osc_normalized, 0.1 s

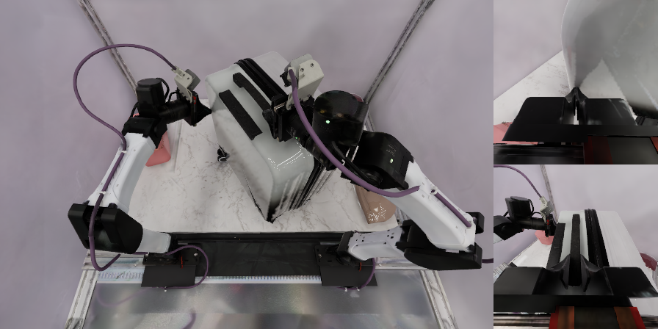R 243 -28 480, 84 52 -14, 53 -85 0, 22. L 403 160 320, 65 -70 -30, -73 -69 4, 0. Camera -113 13 856, 50 3 -87, 1 -100 -3

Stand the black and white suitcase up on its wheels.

[0.015, 0.012, 0.000, -0.001, -0.008, -0.081, 1.00, 0.052, -0.045, -0.002, 0.000, 0.001, -0.028, 1.00]
